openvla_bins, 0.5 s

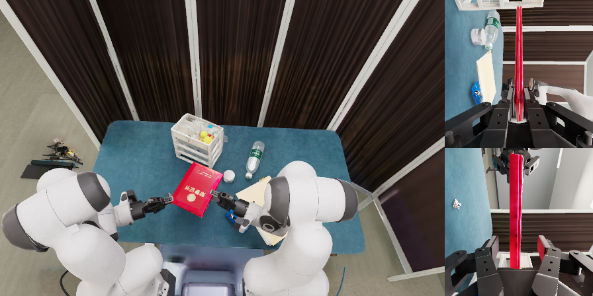R -38 207 1113, -91 -39 17, 6 -53 -85, 51. L -228 226 1097, 94 -25 23, 5 -55 -83, 11. Camera 1229, 2 -54 -84

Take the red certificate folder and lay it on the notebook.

128 128 128 128 128 128 0 128 128 129 128 128 128 0
